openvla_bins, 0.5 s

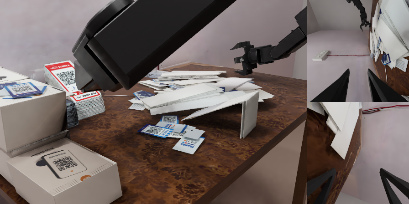R 372 -192 1408, -60 4 80, -19 -98 -10, 98. L -64 -117 863, 55 -28 79, 1 94 33, 38. Camera 358, -1 -94 -33

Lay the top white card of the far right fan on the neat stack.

127 132 127 128 128 128 255 128 128 128 128 128 128 101
